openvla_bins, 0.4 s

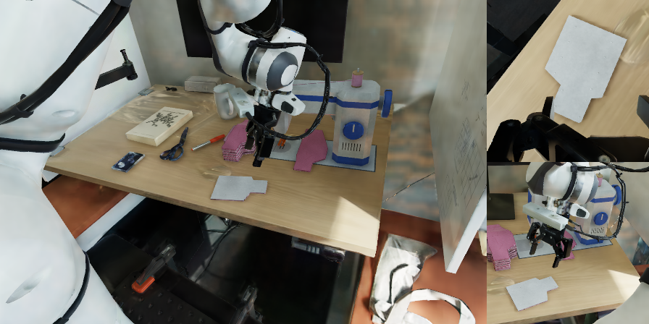R 23 -12 868, -26 83 48, -24 -54 81, 88. Camera 610, -11 -79 -60

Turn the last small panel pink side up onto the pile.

138 147 128 127 126 186 255
